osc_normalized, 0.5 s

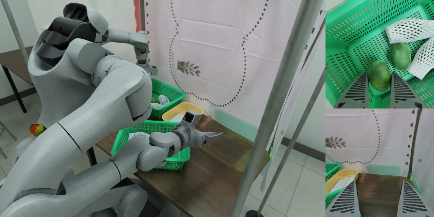R 337 -256 221, 93 0 -37, 0 -100 -1, 119. L 563 333 53, 0 0 -100, -59 -81 0, 64. Camera -302 -542 782, 64 52 -56, 63 -77 0

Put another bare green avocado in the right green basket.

[0.000, 0.000, 0.000, 0.000, 0.000, 0.000, -0.99, -0.177, -0.156, 0.580, -0.005, -0.002, -0.161, -0.01]
